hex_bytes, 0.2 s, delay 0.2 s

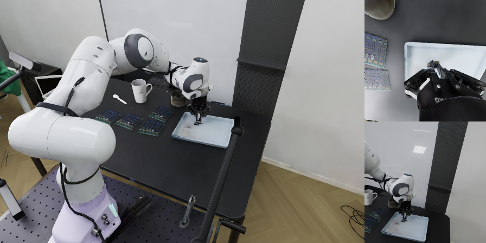R 77 824 1034, 0 100 0, 97 0 -23, 17. Camera 862, -1 63 78, 100 1 0

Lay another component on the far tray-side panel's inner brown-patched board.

8017F07CE7FF7FE7E4FFC
